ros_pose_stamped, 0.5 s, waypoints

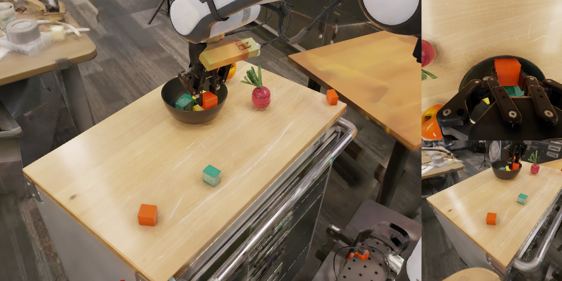R 605 -103 77, -2 1 -100, 27 96 0, 37. Camera 56 544 686, 48 -58 -66, -77 -64 0
pose: {position: {x: 0.6046, y: -0.1035, z: 0.0770}, orientation: {x: -0.135, y: -0.991, z: -0.002, w: 0.010}}
gripper: {position: 0.0366}

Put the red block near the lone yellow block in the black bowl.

pose: {position: {x: 0.6102, y: -0.1040, z: 0.0590}, orientation: {x: -0.134, y: -0.991, z: -0.003, w: -0.001}}
gripper: {position: 0.0504}
